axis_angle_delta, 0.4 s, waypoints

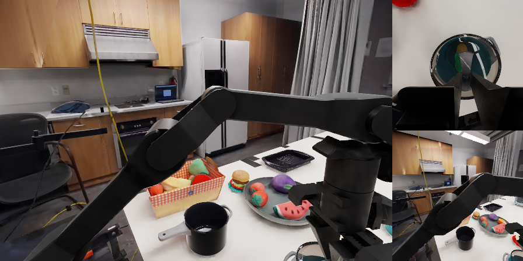R 433 -180 133, 2 0 -100, -30 -95 0, 9. Camera 136 -315 429, 39 88 -26, 91 -42 -4

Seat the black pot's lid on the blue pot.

position: 0.2 -0.1 -2.2; rotation: 0.43 0.90 -0.08 3.7; gripper: 0.0
